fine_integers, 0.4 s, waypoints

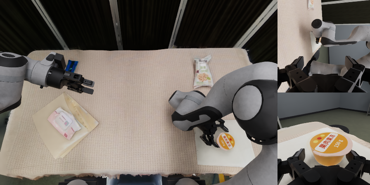R 244 -446 31, -58 -75 -30, -79 62 -2, 85. L 417 147 281, -20 -93 -30, -6 -29 96, 85. Camera 162 -36 873, 37 0 -93, -1 -100 0
24404,-44608,3133,8282,-17395,6351,8498,41734,14655,28050,18628,-1979,-1485,8450

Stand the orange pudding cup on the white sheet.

28133,-39203,9694,8375,-17252,6151,8500,41763,14673,28022,18642,-1975,-1475,8500
